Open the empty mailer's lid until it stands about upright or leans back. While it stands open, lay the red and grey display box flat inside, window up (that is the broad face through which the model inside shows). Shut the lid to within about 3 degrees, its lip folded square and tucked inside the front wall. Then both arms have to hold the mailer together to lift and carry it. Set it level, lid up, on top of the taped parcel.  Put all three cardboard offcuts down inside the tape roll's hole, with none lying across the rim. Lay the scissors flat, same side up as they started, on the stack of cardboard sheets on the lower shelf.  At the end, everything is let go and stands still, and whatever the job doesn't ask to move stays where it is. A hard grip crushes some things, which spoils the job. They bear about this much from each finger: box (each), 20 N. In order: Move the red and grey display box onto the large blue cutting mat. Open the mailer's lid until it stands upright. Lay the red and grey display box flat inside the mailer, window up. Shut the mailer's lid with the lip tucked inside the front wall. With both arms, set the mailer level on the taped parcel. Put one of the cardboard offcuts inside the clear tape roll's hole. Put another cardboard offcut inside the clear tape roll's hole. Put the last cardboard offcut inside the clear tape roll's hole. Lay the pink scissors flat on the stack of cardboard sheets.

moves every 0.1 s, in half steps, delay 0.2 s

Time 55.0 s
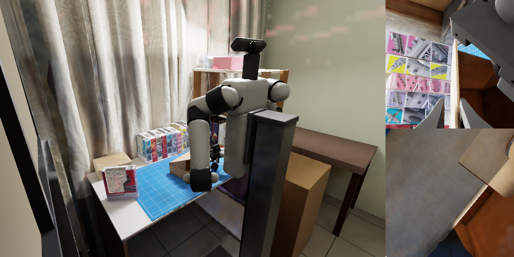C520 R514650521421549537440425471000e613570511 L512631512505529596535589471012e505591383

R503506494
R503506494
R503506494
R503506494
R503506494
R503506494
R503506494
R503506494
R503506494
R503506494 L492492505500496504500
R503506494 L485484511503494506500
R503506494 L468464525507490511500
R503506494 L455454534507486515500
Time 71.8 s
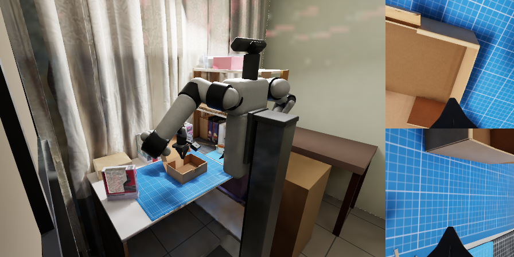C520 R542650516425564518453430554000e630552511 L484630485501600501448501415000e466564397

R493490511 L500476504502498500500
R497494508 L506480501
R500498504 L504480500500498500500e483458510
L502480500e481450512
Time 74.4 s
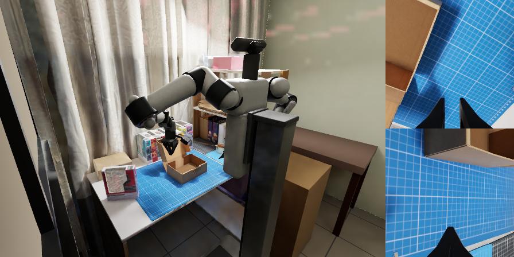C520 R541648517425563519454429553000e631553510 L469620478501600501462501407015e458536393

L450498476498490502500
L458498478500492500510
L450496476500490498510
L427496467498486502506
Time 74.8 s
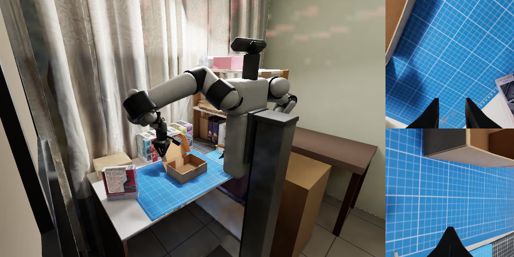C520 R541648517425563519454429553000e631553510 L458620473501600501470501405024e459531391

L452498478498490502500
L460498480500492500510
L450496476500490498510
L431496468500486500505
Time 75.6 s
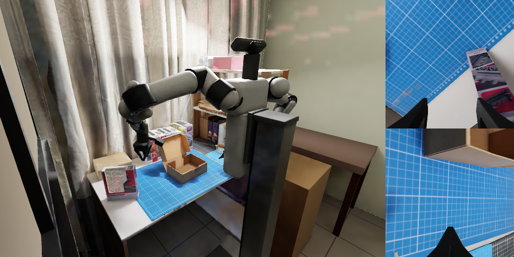C520 R541648517425563519454429553000e631553510 L436618464500600500486500401042e459526388

L456500478498492500500
L462500481500492498510
L452500476500490498510
L433500470500486500506
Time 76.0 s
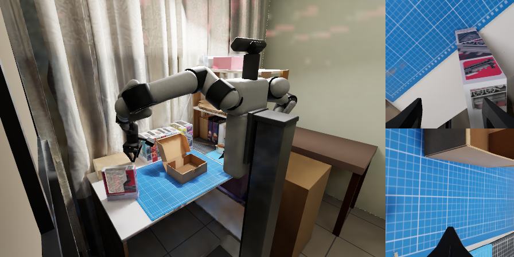C520 R541648517425563519454429553000e631553510 L424617459500600500494500400051e459525389

L464504483500492498500
L473506488500494496510
L471506489500494496510
L460504482498492498505
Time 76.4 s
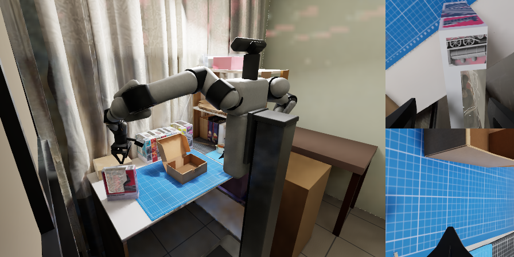C520 R541648517425563519454429553000e631553510 L413616454499600501503501400060e459526389

L472506482498494498500
L483508491500496496500
L491508495
L493508495498498498500
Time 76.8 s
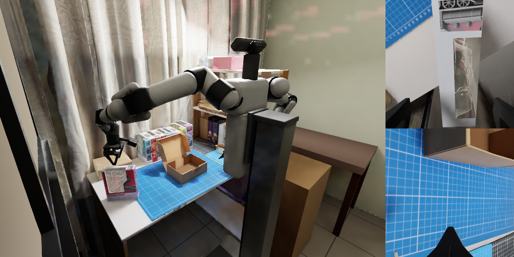C520 R541648517425563519454429553000e631553510 L404615451499600501509501400065e458528391

L496506496
L493506495498498498500
L491506493
L493508495498500498500
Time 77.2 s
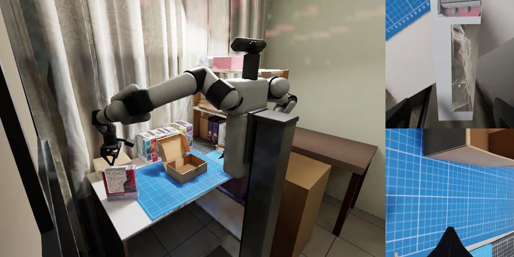C520 R541648517425563519454429553000e631553510 L401615449499600501511501401065e457530392

L496508496498498498500
L500508496
L504508498
L506508499
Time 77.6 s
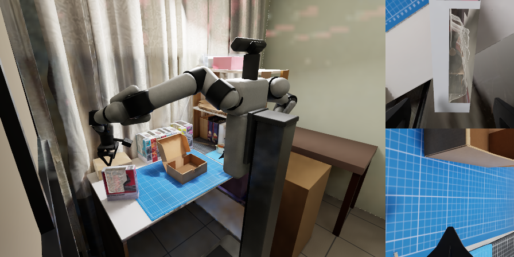C520 R541648517425563519454429553000e631553510 L399615449499600501514501401065e457530392

L506508499
L506508499
L506508499
L506506499
L504504500
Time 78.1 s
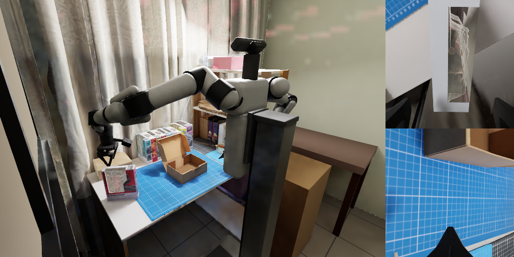C520 R541648517425563519454429553000e631553510 L400615449499600501513501401065e457531393

hold
hold
L502510500
L502518500
L506536503
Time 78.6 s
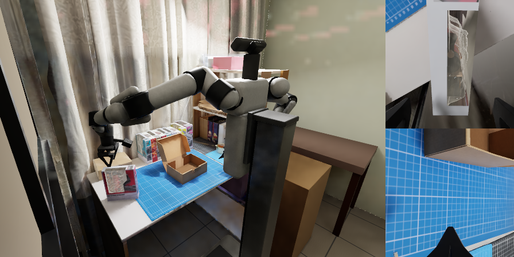C520 R541648517425563519454429553000e631553510 L400616448499600500513500401065e457532393

L506542503
L505534506502500500500
L502526504
L498522504
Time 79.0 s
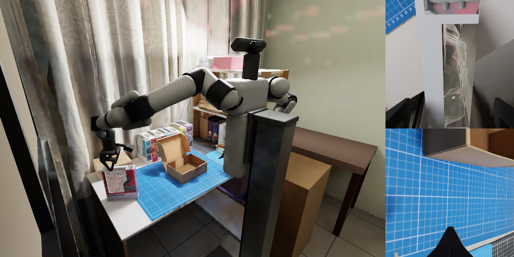C520 R541648517425563519454429553000e631553510 L402623448500600498511498401065e457535394

L498520504
L498518504
L496516504
L494510505504500502500
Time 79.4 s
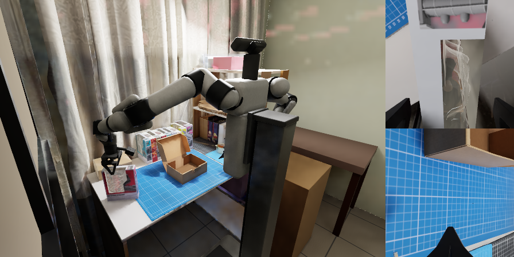C520 R541648517425563519454429553000e631553510 L403627448500600498511498401065e457538394

L498510504
L498510502
L500514502
L498508504502498500495
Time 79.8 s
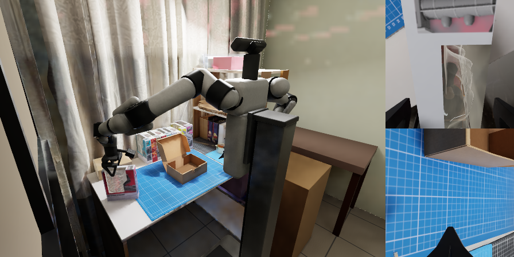C520 R541648517425563519454429553000e631553510 L402630448500600499511499401065e457539395

L498502504502498500495
L496498504502500500492
L496498502502500500492
L496498502502500500492
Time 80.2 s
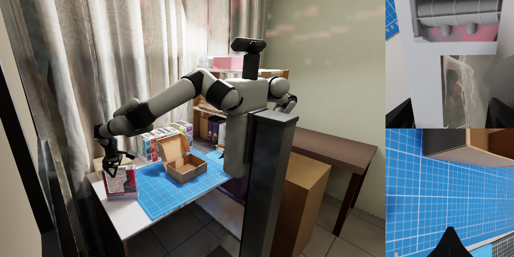C520 R541648517425563519454429553000e631553510 L402631449500600499511499401058e457540395

L496498502500498502492
L498498502500500502492
L498498500500500500492
L500498502500500500492
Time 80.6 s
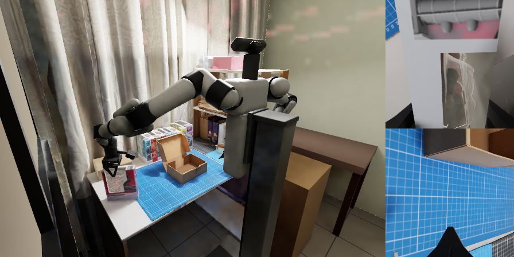C520 R541648517425563519454429553000e631553510 L402631448500600499512499401045e457540395

L502500502500500500492
L500500502500500500494
L498498500500500500495
hold
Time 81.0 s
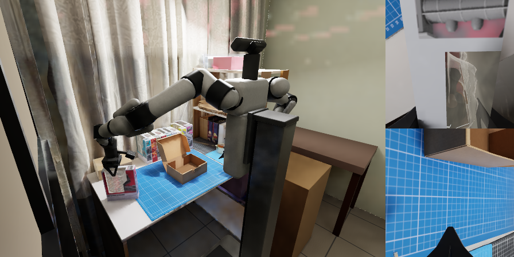C520 R541648517425563519454429553000e631553510 L402631448500600499511499401037e457540395

hold
L500500502500500500506
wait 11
L497488486
L491476473
L485458449
L482444439500496500500
L498444452496486498500
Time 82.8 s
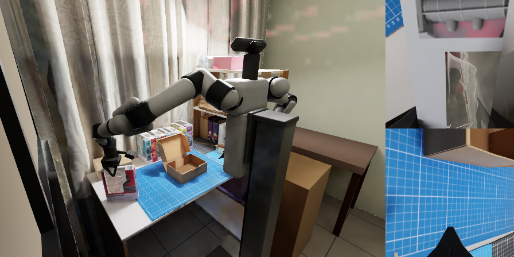C520 R541648517425563519454429553000e631553510 L402628444501600499511499401037e457537393

L515452468492480499500
L537464489488472495500
L548472498485466493500
L548470500485464493500
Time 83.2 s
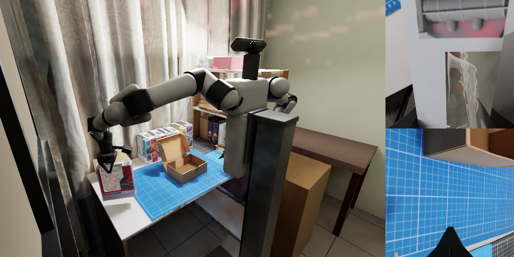C520 R541648517425563519454429553000e631553510 L405620439504600495524494403037e459527389

L548468502485464493500
L548468502483464493500
L551470503483464491500
L553474507485466489500
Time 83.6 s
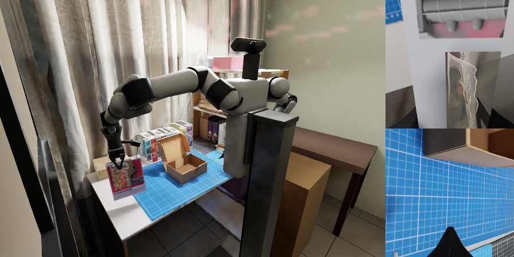C520 R541648517425563519454429553000e631553510 L415615440511598486548483414037e461521387

L553476509487466489500
L555480513487464487500
L556482519489466487500
L558486525491468485500
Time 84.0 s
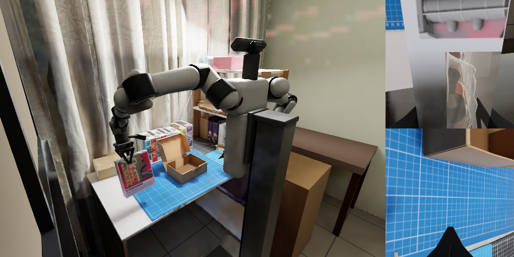C520 R541648517425563519454429553000e631553510 L426611442522596481566470431037e461518387

L561488529490468483500
L559490531490466481500
L559490533492468479500
L561494535492468479500
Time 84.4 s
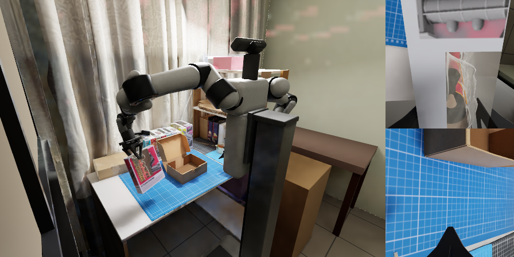C520 R541648517425563519454429553000e631553510 L436608447536591481577459452037e460520389

L562496537494468478500
L562496539494468476500
L560496539494468476500
L558496541496466476500e492514527
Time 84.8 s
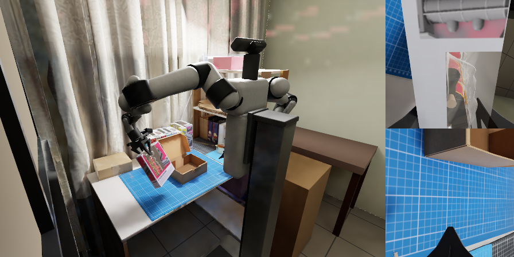C520 R541648517425563519454429553000e631553510 L448608453553584487579446473037e458524393

L552500539496466478500e494514523
L546504538496466482500
L546504544500466482500
L548512542500466482500
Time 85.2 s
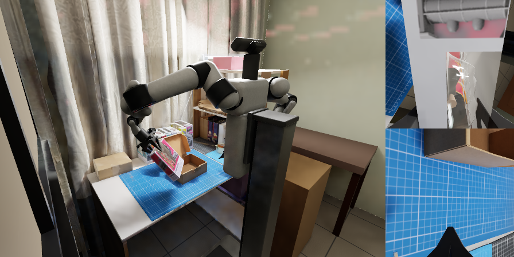C520 R541648517425563519454429553000e631553510 L459607462566575500575434493037e457528397

L552520539500466480500
L550522542504466480500
L546524544506466481500
L544530544509466483500
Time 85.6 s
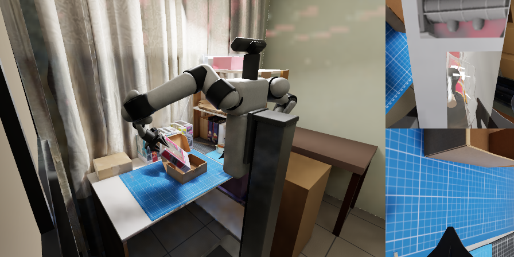C520 R541648517425563519454429553000e631553510 L467609472572567519567426508037e457536397

L542530546510466483500e507528491
L537530549511464485500e509522491
L528526546511466489500
L517516531507478493500
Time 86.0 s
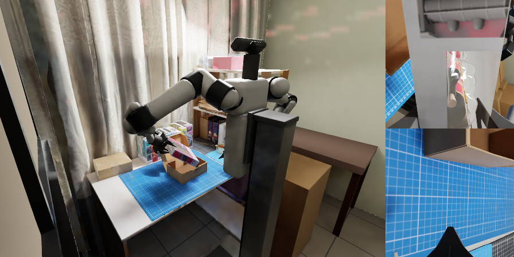C520 R541648517425563519454429553000e631553510 L476615482571557541555418517037e458544395

L522514522505484491500
L520514522505484491500
L520510522507484493500
L520508518505488493500
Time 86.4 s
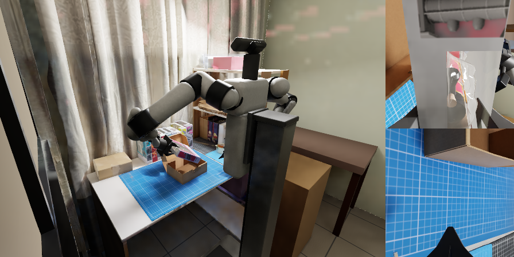C520 R541648517425563519454429553000e631553510 L477618488566552554550416521037e459547394

L517506514503490494500
L511506509502492496500
L511502511504492496500
L513502513504492496500
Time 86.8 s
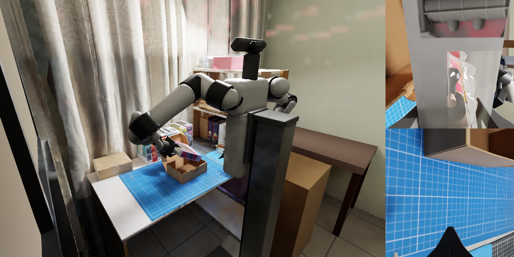C520 R541648517425563519454429553000e631553510 L479620491563549560546414522037e460550393

L513504511504492496500
L515504511503492494500
L513500509504496496500
L509500505
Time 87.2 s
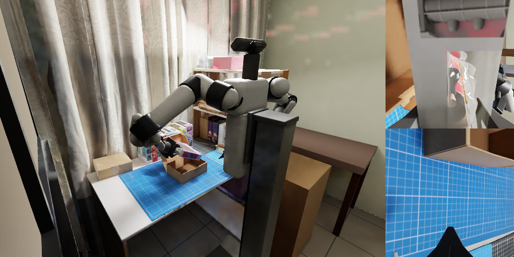C520 R541648517425563519454429553000e631553510 L481621493560547564544413523037e461551393

L506498503
L504498502
hold
hold
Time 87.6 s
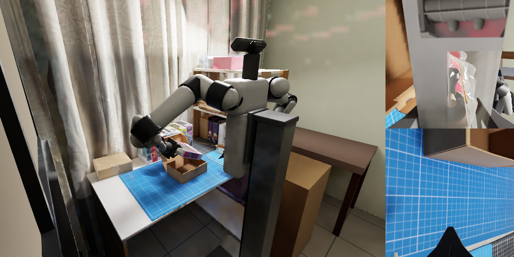C520 R541648517425563519454429553000e631553510 L482621494561546565543412522037e461552393

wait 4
L500508500
L500516500
L500532500
L500542500
L504544500
L506538501
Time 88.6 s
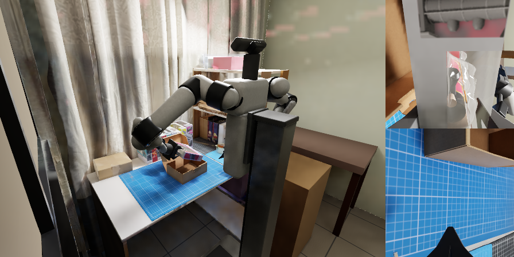C520 R541648517425563519454429553000e631553510 L482626493561547564544413522037e462555394

L510522497500498496500
L513508491
L506508495491500491500
L498510504485500485500
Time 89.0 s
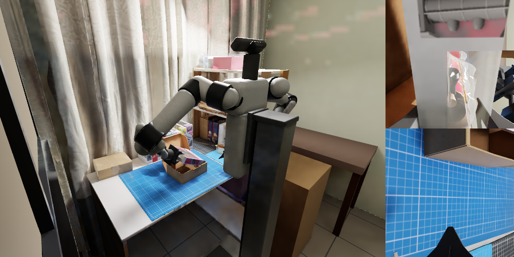C520 R541648517425563519454429553000e631553510 L484631493561546565542412522037e463559395

L491520513485500487500
L498520518491500489500
L503530516495500492500
L505538514
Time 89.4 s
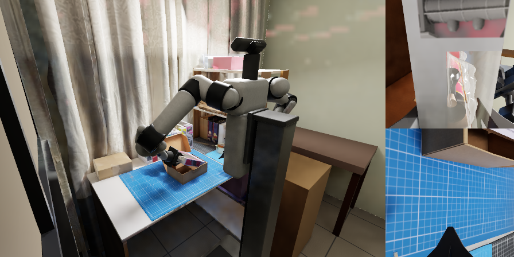C520 R541648517425563519454429553000e631553510 L484636493565547560535411531037e464562399

L507540511
L511540511
L513534509
L511522509
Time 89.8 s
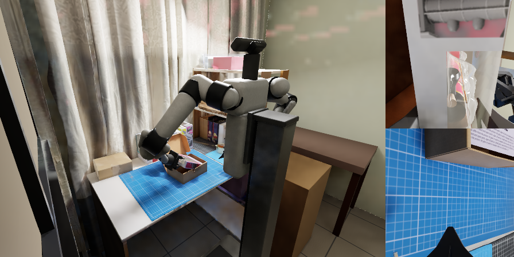C520 R541648517425563519454429553000e631553510 L485644496565547560535412532037e466567403

L507506509502500498514
L502498504
L504488504500500500523
L504482504498500500515
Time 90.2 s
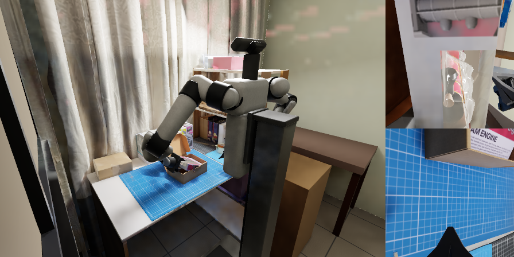C520 R541648517425563519454429553000e631553510 L486646497565546560534411531049e467570405

L504488504493500507518
L500502500485498515512
L498510500478500524507
L496514498474500526500
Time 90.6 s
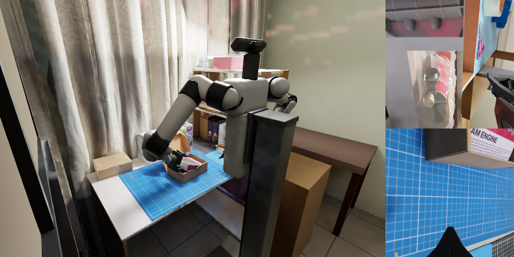C520 R541648517425563519454429553000e631553510 L488644498563552558538414535073e467569405

L489508495476500526500
L489496495478500524500
L472456480487500513500
L450422462e459408472
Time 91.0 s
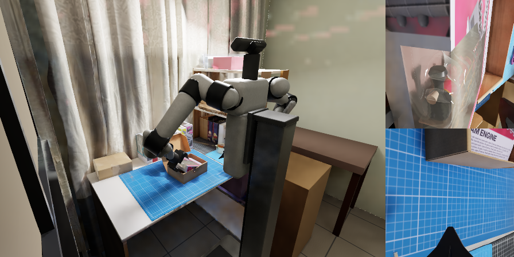C520 R541648517425563519454429553000e631553510 L487646497551572547552431549074e465564405

L440402455e457382464
L445392465499498506500
L466412481
L476442484
